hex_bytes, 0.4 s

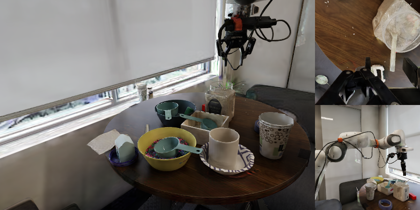R 286 173 794, 3 99 13, -99 1 13, 55. Camera 401, -3 38 92, 100 7 0

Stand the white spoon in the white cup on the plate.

7F480B8058097F87FD5CA
